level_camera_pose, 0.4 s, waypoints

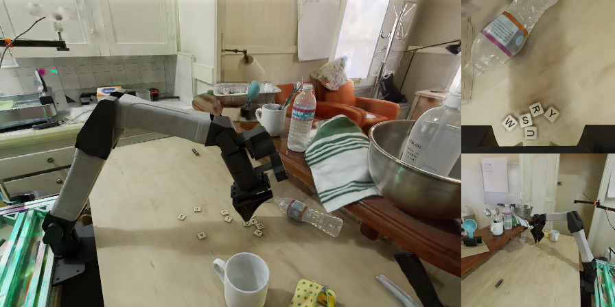R 53 439 486, 43 90 0, -1 0 -100, 34. Camera 488, 1 47 88, 100 -3 0
R513610371543590500499500400034

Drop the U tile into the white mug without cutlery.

R514619374542591499498500400033
